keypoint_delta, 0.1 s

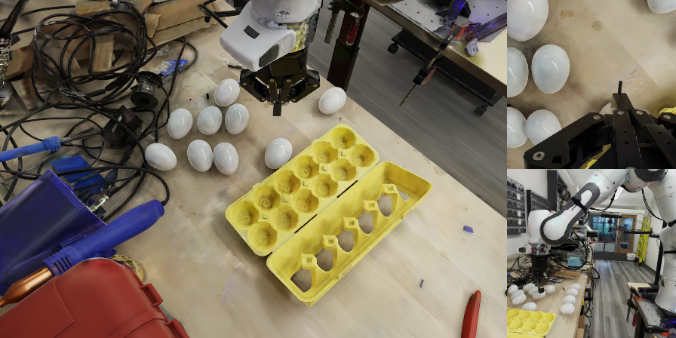R 41 516 389, 1 100 -1, 100 -1 -4, 2. Camera 603, 0 89 46, 100 0 0

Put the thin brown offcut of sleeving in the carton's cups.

R525500483502499502492500499
